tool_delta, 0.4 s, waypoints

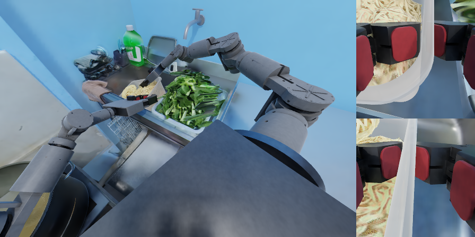R -276 535 849, -62 68 39, 43 -13 90, 3. L -177 489 610, 44 36 82, 90 -22 -39, 2. Base. Head -42 50. Camera 705, 0 76 65, 100 0 0

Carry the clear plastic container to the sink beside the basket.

R500499500500500500498 L506506499499501496519 B500500500 E501500
